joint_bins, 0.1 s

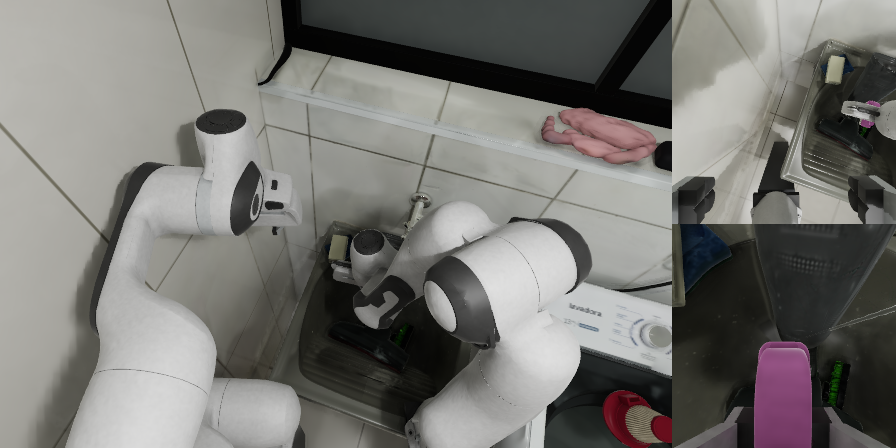R joints 25 7 -2 -158 -25 165 109, 350 -68 93, 7 -10 -99, -29 -95 8, 26. L joints -3 -44 -2 -142 -1 97 41, 316 199 452, 0 1 -100, -1 -100 -1, 78. Camera -108 49 1107, 55 -2 -83, -2 -100 1

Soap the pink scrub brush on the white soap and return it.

124 127 122 120 118 138 122 0 128 128 128 128 128 128 128 255
